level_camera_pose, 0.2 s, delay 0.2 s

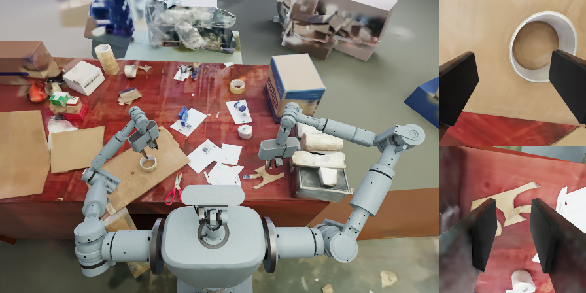R 256 965 568, 1 100 -1, -99 0 -15, 31. L -360 1064 706, -1 100 0, -61 -1 -79, 67. Camera 1188, 1 82 57, 100 -1 0
R564741392501600499401500485031 L410766426499600500439499421067

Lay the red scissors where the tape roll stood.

L410761427499600500439499421068
